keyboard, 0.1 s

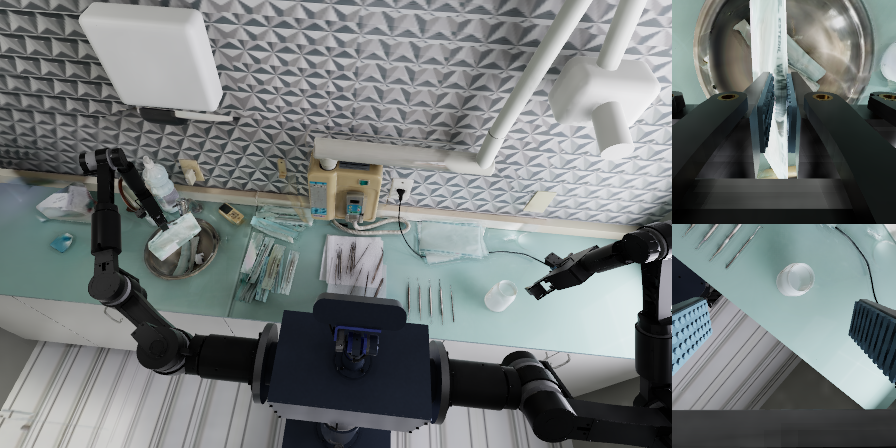R 566 895 435, 3 96 27, 80 -19 57, 84. L -600 1126 752, 0 100 0, -65 -1 76, 9. Camera 1298, 2 83 56, 100 -2 0

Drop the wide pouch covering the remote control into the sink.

L> x2
